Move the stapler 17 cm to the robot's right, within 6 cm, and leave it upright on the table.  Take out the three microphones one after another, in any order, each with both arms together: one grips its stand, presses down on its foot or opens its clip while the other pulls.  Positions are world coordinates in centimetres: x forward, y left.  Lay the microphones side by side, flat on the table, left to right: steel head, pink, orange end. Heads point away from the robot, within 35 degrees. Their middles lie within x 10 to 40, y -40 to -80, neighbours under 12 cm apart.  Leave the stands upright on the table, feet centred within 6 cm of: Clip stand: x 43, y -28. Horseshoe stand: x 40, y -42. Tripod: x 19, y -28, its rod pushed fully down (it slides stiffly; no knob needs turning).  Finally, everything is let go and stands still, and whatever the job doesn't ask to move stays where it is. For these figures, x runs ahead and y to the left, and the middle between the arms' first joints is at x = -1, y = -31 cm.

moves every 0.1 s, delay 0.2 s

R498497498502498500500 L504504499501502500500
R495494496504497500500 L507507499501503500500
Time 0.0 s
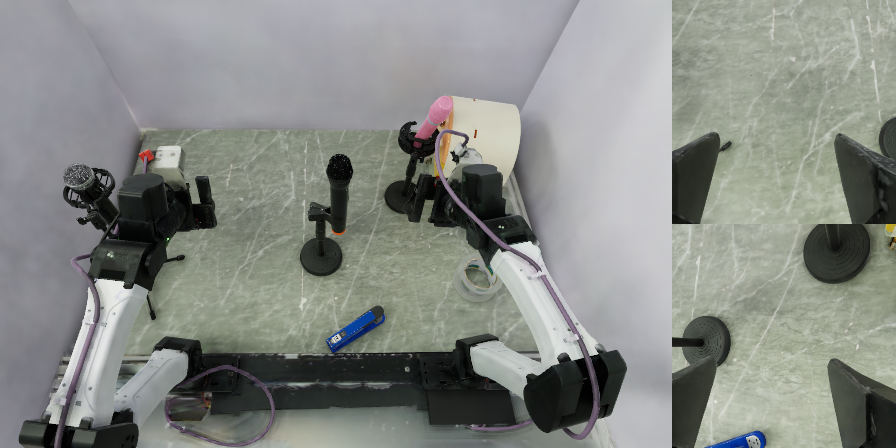C559 R551684375471559576594530513086 L429671367500547588600498501086

R486484489512491500500 L519518497503508499500
R478474483519486500500 L529522497507513498500
R464461475530479501500 L544532496512520497492
R454451473538474501500 L554535497515524496492
R443452471542472501495 L564535500518527495489
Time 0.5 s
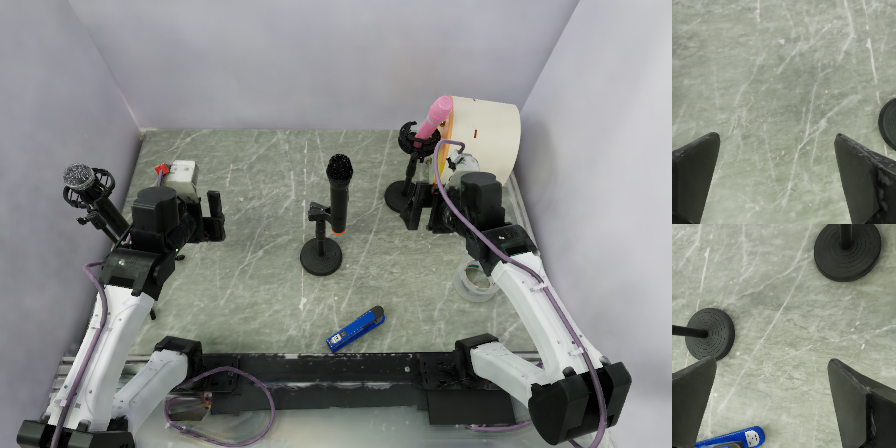C559 R548683371466554577593529522086 L434681365507550586600498493085

R437454472543472501495 L569531502519527494494
R442462478539476502495 L572525505520526493492
R450466485536482503500 L574520506521525492500
R468469495528491504500 L573515508521522491493
R480470500523496505500 L571512509521520490500
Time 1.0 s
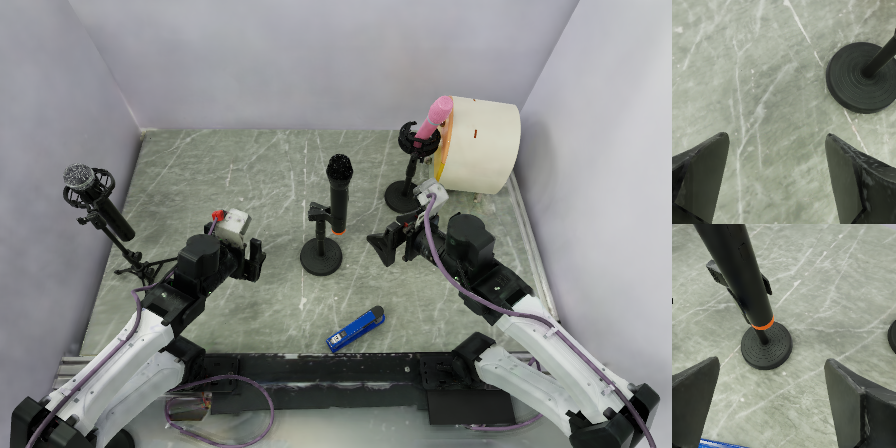C559 R525674356434522572575511566081 L458706359539543581591497458071

R491473504516500505500 L559499511520515488500
R497479506511502504500 L550485513521511487500
R499485505507502503500 L535470515520506486500
R499489504505501503500 L526463515518504486500
R499490503504501502500 L515468512514502489500
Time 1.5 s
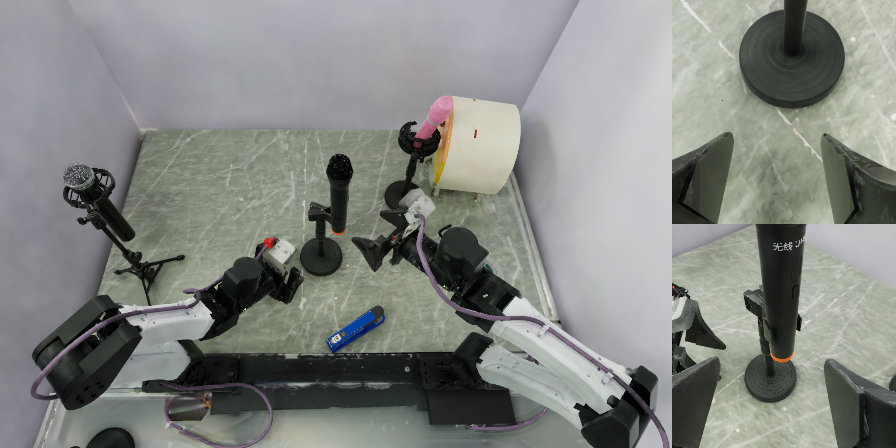C559 R518669354428507569569499572080 L479725356559540571577500436066

R499491502504501502500 L508475509510500492500
R500493502503501502500 L505483506507500495500
R500494501 L503487504505500496500
R500497501 L502489504504500497500
L502491503504500498500
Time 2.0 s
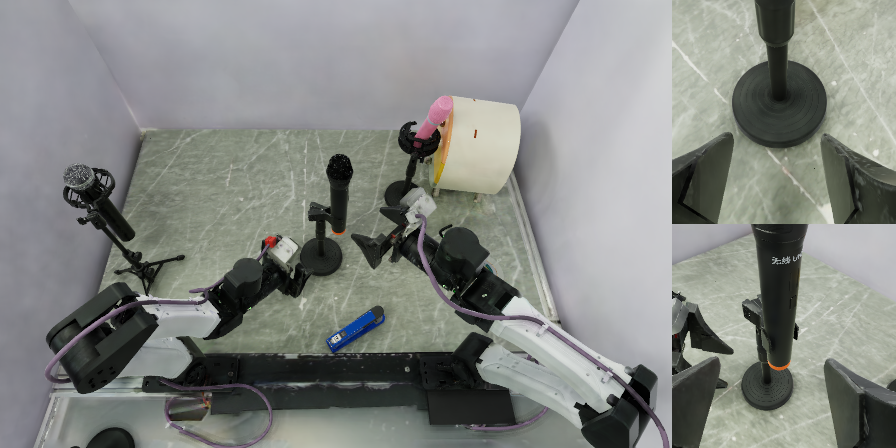C559 R518667355428504569569498572080 L484718358563527573575500434066

L502492503503500498500
R500502500 L501494502
R500502499 L501496501
R500502499 L500498501
R500502499
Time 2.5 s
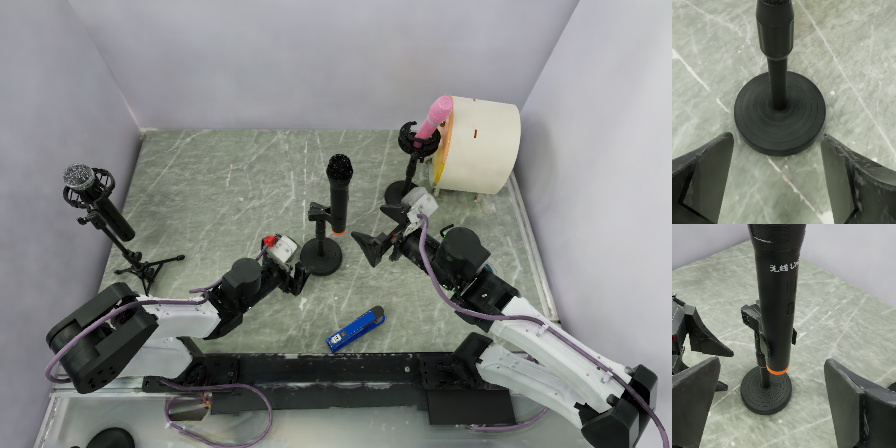C559 R518666355429502570570498572080 L485716359564523573575500434066

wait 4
R498501502 L502500503
R496500505 L504501505501500499500
R488500513 L512504514502500498500
R480497520499500500500 L519505522504500497500
R472491529 L527502531506500495500
R467482535 L533492538509500492500
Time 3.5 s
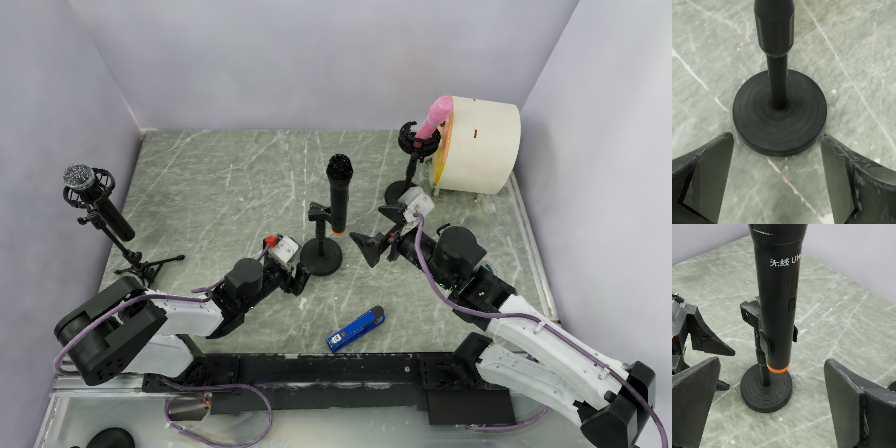C559 R516669356428505570570498572080 L486720360564525573575500434066

R468471534504500505485 L532485537511500490480
R471463530506500508485 L528483533510500490480
R479462523507500508484 L520485523508500492486
R485467517506500508494 L514486516506501494500
R491472511505500506500 L509488510504501496500
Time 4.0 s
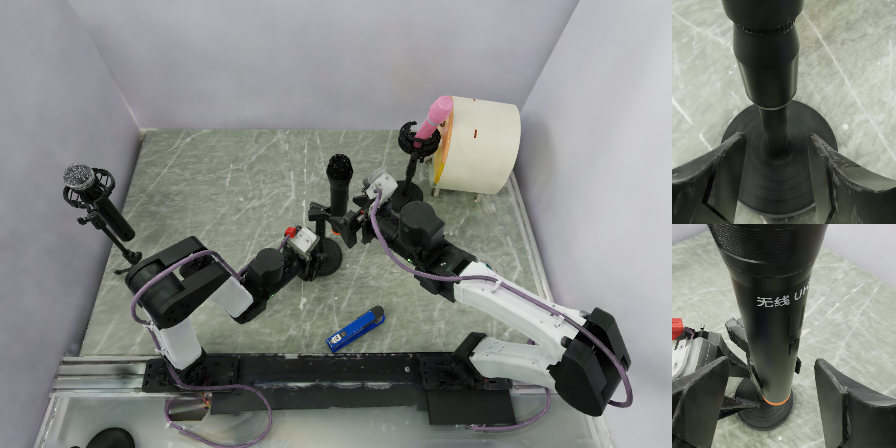C559 R505674368429513569570498572065 L495724371564520574576501435046

R494473507505500506500 L506491507503501497500
R496474506504500506500 L505494505
R497476505504500506500 L505495504
R497477505504500505500 L505496504
R497477505504500505500 L504496504
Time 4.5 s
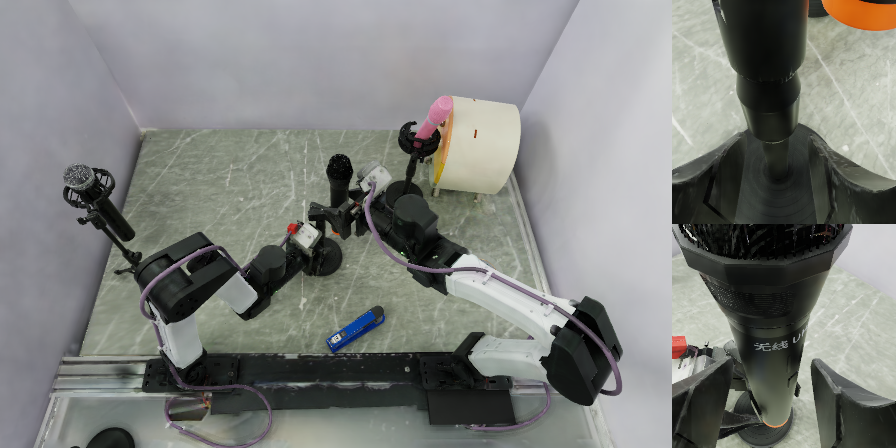C559 R503672370429511569570498572061 L497722373564516575576500435046

R498480504503500505500 L504497503
R499486502502499503500 L502497502
R500495500
hold
R501502500
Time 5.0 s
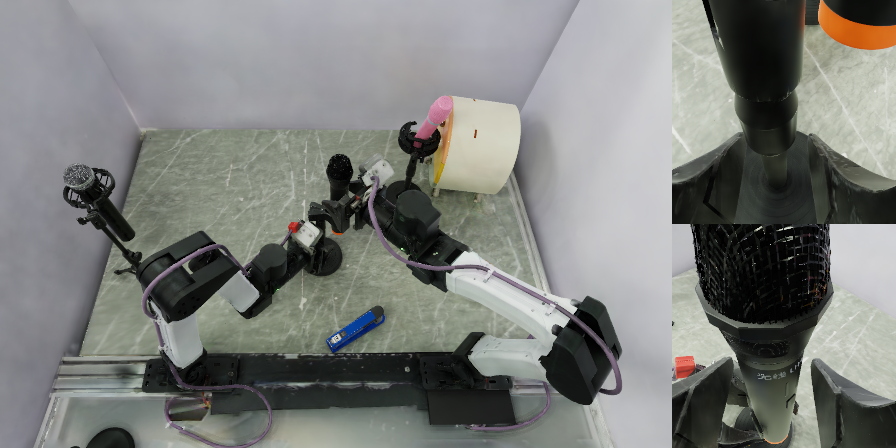C559 R502666371428505570570498572061 L498721374565514575575500434046

R501502500
R501502500
R500502500
R500502500
R501502500
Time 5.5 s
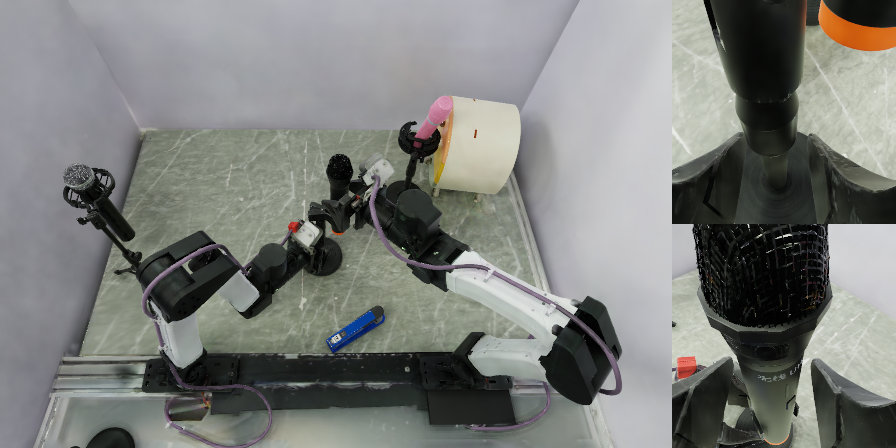C559 R502666371428505569569499572061 L498721374565514575575500434046

R501502500
R500502500
R500502500
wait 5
R500500500500501500460 L500501500500500500460
R500500500500501500460 L500501500500500500460
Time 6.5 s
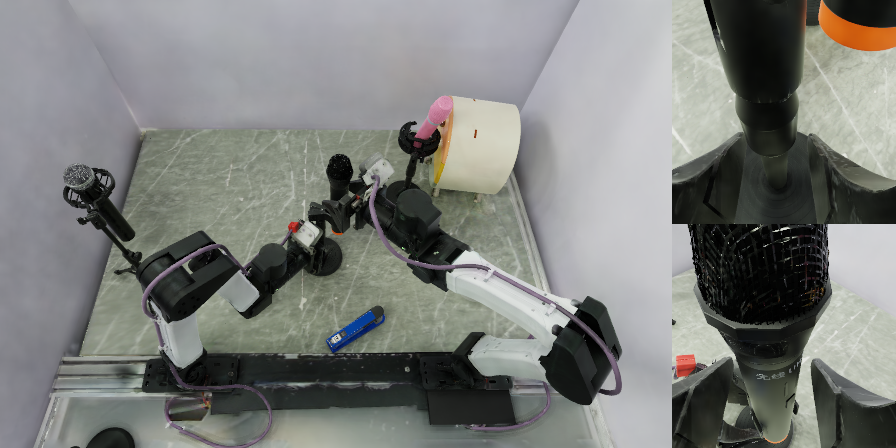C559 R502666371428506569569499572061 L498721374565514575575500434046

R500500500500500500460 L500501500500500500467
R500500500500500500465 L501501499500500500485
R500500500500500500465 L501501499500500500485
R500500500500500500465 L501500499500500500485
L500501500
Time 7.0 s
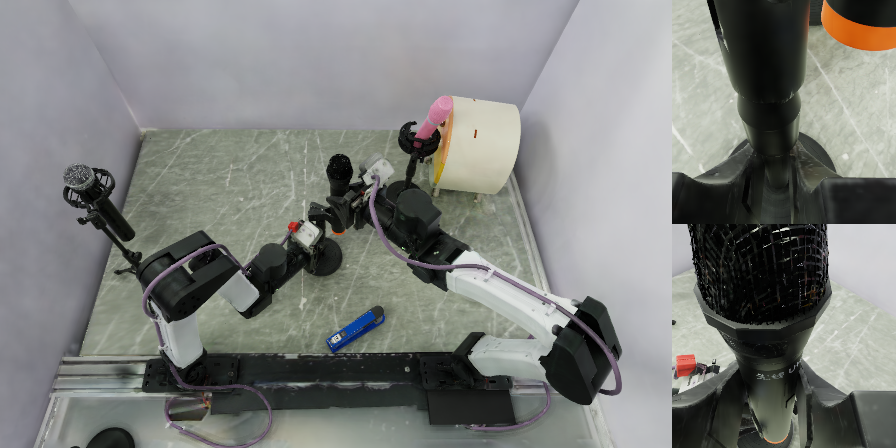C559 R502666371428506569569499572036 L498721374565514575575500434016

R499500500 L500502500
R499496500 L500504500
R499492500 L500506499
R499481500 L500508499
R499470500 L500510499
R498452499 L499510498
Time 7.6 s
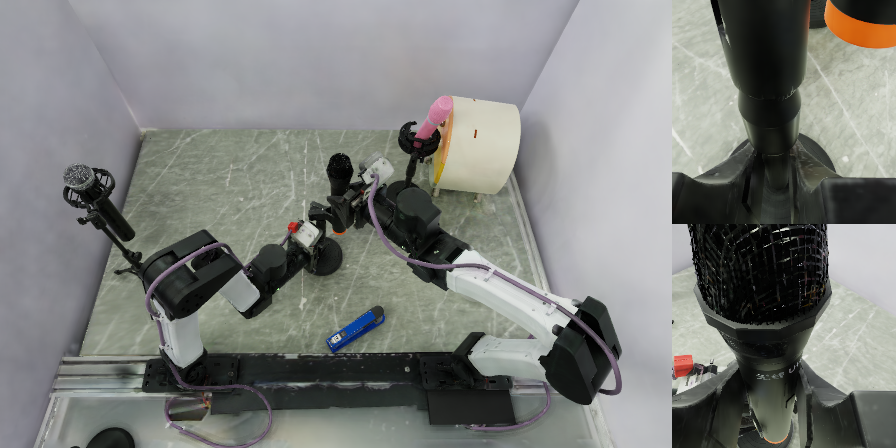C559 R502666372429507570570499571036 L498721374565512575575500434016

R498434499504499504490 L499510498498500502490
R500417499505500506490 L498511497497500503490
R502401499507500509490 L498511497497500503490
R517413498502504508490 L498509497497500503490
R530442498494507504490 L498507497497500503490
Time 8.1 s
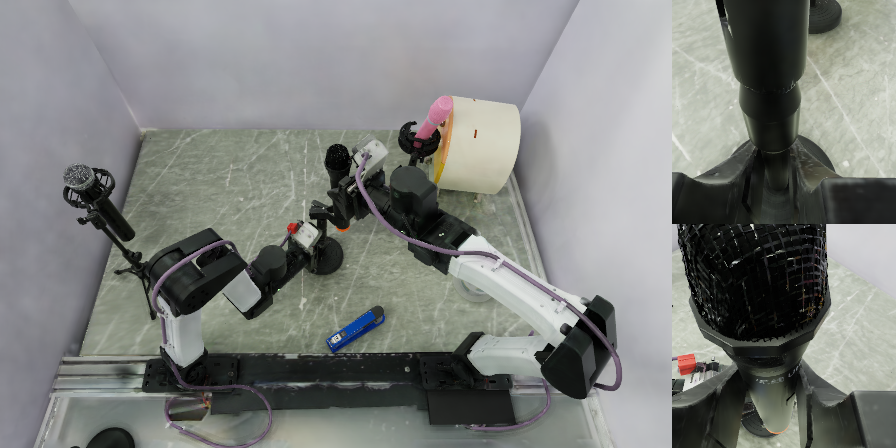C559 R502658372430519569570499571036 L498720375565510575576500434016

R551485497482512497490 L497500499497500503490
R566522496471515491490 L497494501497500503490
R572552492462518487490 L495488512496500503490
R572565486458518486490 L492482522497500503490
R563575481456518487490 L489481541
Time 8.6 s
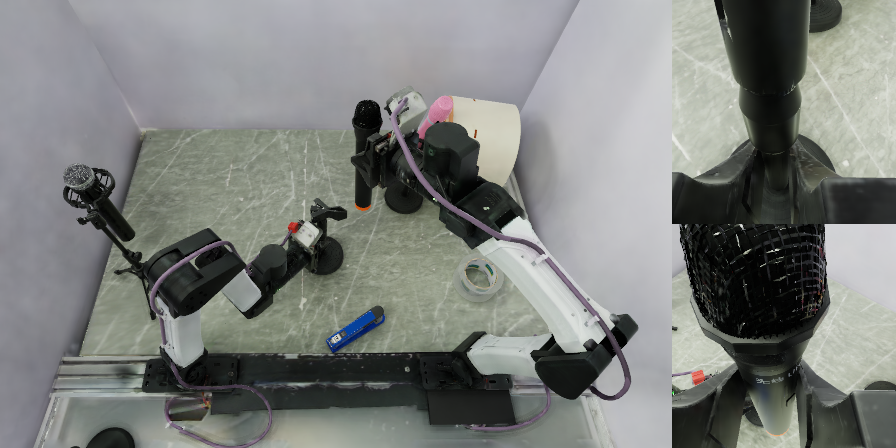C559 R516641374440526576579507560036 L499720375565512575575500434016

R555583480455519487490 L486480556
R548591481455519487490 L485481567502498499490
R546594481455519487490 L487482572504499498490
R549595482458519487490 L491486564505500498490
R551596482459519487490 L494489554505502498490
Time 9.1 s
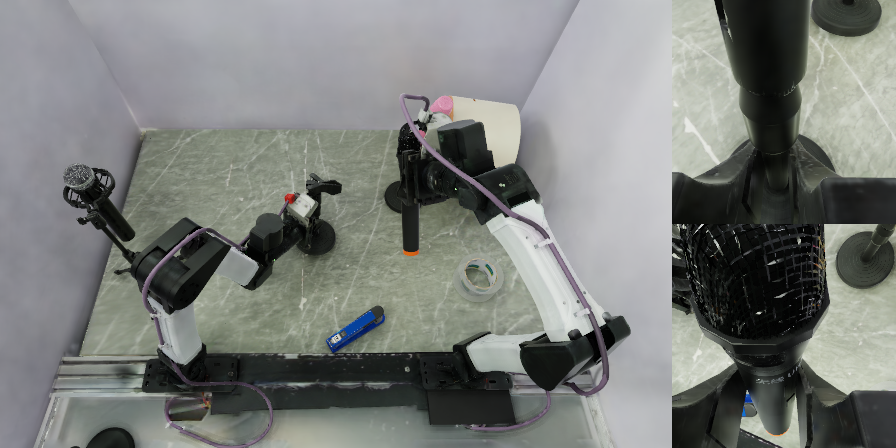C559 R540667371467571562594516531036 L493720392563519575577498436016

R552594483462518488490 L498495536505502498490
R552589484464517489490 L500500523504503498490
R549585485469515489490 L501503512503502499490
R545581486473512490490 L500506505
R533574487480508492490 L499506502501501500537
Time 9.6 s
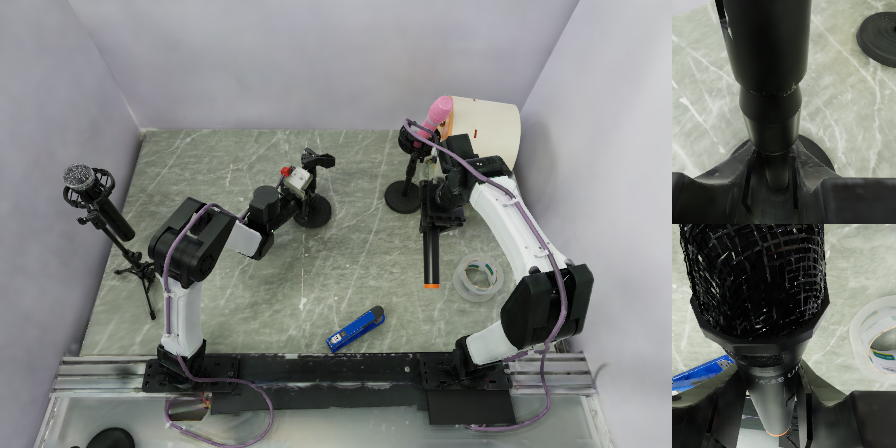C559 R557698369488595529599511502036 L491720410563516576577499437016

R524568490486505494490 L498507501500500500537
R515557492493502496490 L498506500499500501533
R509549493496500497490 L499503500
R506537493
R505529493
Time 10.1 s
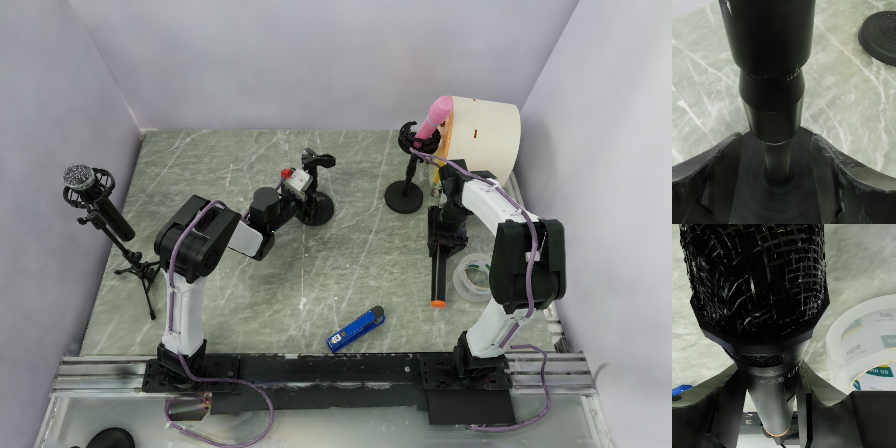C559 R568727367499600504599502487036 L491722411564514576577500436052

R505521492
R506516489497499498490
R506512487496499498515
R506511487496499498515
R506509486496499498514 L499500499
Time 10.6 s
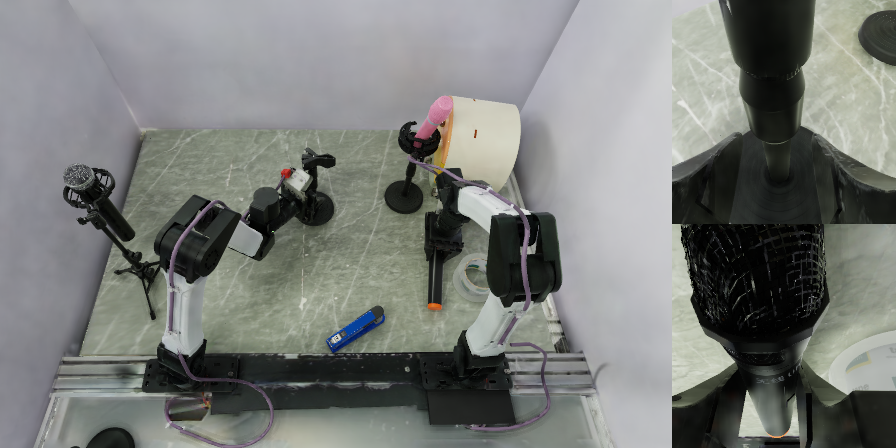C559 R568734368499600506599502487036 L491722411564514576577500436052

R506508484495499498500 L498500499
R506499482494499498500 L494499493
R505488484495499498500 L490498488
R505469489499498498500 L483496479
R505450493503498499500 L479491471
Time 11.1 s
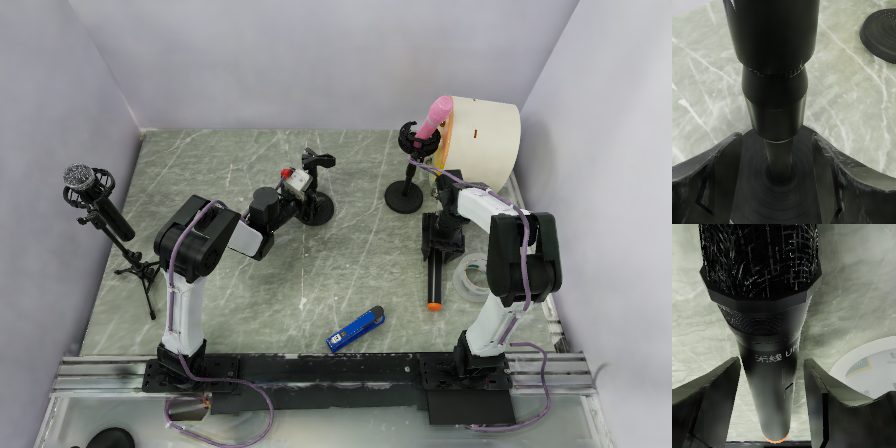C559 R569735368499600506599502487050 L490723411563515576577500436052

R504434505514497500500 L484482471503501498500
R504427511523496500500 L492477473505502497500
R504433515532494501505 L514478475506504497500
R504440518538493501505 L531482472505505498500
R504447526543492501506 L552485468504506499500
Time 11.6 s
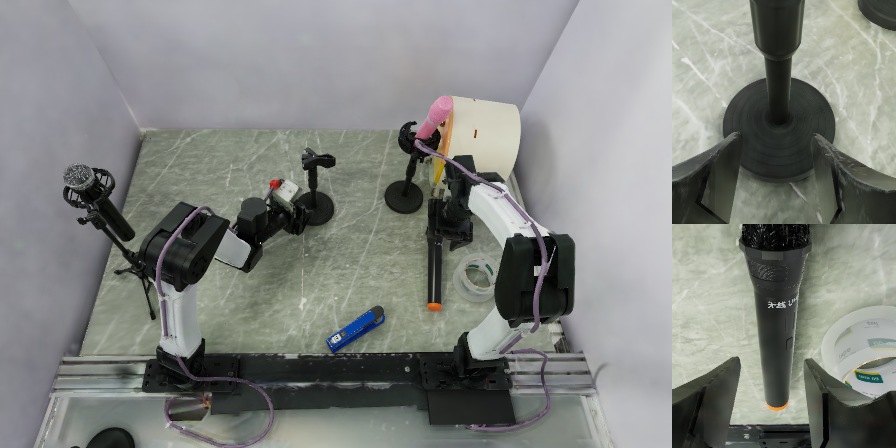C559 R569717371498598521599505489050 L484725402563520575577498436052

R503454530546492502500 L567486463503507499500
R499456538548491502500 L569488473501506500507
R497454545550491502500 L568489488500504500507
R493451553553490502506 L566490515500503500507
R491447558556490503506 L562501532498502501500
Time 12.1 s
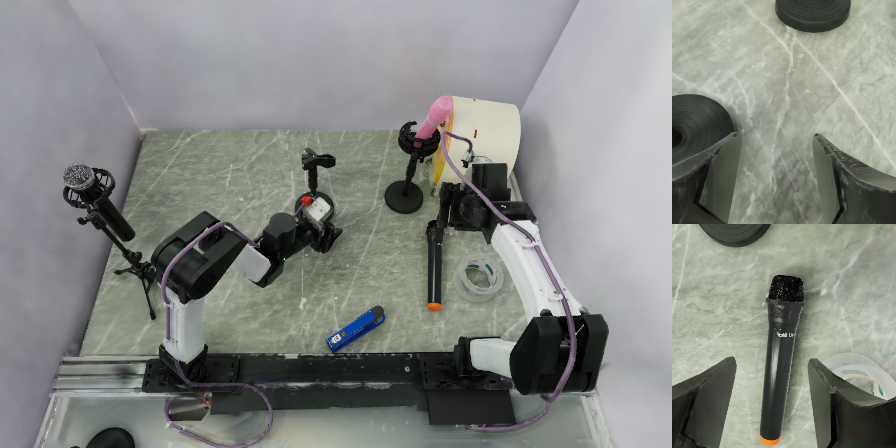C559 R571699378494574567600509499056 L507722388573519566567501426056

R489445560558490503506 L558516542494503503500
R487440560561490503500 L556522545493504505500
R487437558560490502505 L549520538493505505500
R488436554560490502500 L543518530494506504500
R490441542554492501500 L529517515494505504500
